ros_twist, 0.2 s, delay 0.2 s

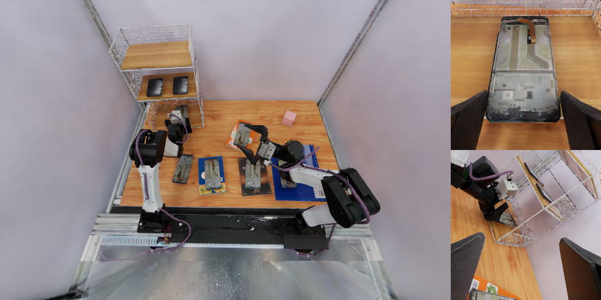R 305 -50 265, 25 95 20, 60 -32 73, 83. L 548 293 47, 98 12 -15, 12 -99 -1, 76. Camera -114 11 864, 51 2 -86, 2 -100 -1

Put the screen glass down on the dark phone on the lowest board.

right_twist: {linear: {x: 0.000, y: 0.000, z: 0.000}, angular: {x: 0.00, y: 0.00, z: 0.00}}
right_gripper: {position: 0.084}
left_twist: {linear: {x: 0.001, y: 0.000, z: -0.016}, angular: {x: 0.00, y: 0.00, z: 0.00}}
left_gripper: {position: 0.062}
